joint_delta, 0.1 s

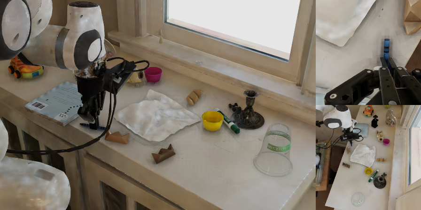R joints 10 -17 -2 -150 0 133 -87, 408 60 13, 0 0 -100, -99 -11 0, 7. Camera -409 -484 696, 77 33 -54, 40 -92 0

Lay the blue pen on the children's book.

R501475501516500459504493
